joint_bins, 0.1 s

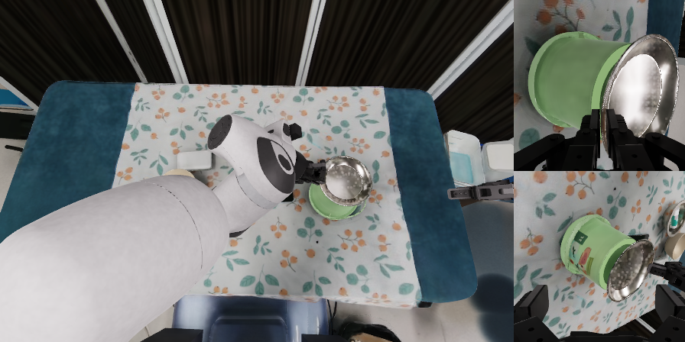R joints 4 11 -46 -120 43 94 61, 442 -433 253, 11 70 -70, -28 70 66, 85. L joints -20 19 -13 -122 -69 147 -22, 494 -152 164, 2 -68 -74, 4 -74 68, 6. Camera 251 -2 828, 36 1 -93, 4 -100 1

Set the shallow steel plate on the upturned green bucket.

128 128 128 128 128 128 128 255 128 128 128 128 128 128 128 0
